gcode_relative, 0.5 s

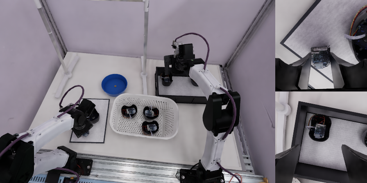R 524 -162 165, 69 18 -70, 26 -97 0, 78. L 169 287 31, 24 31 -92, 77 -64 -2, 35. Camera -128 1 874, 56 3 -83, 9 -100 3

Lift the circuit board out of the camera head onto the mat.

T1 G91 G1 X0.0 Y0.0 Z0.0 A0.0 B0.0 C0.0 S76.7
T2 G91 G1 X0.3 Y0.4 Z-0.1 A0.1 B-0.1 C0.0 S52.0
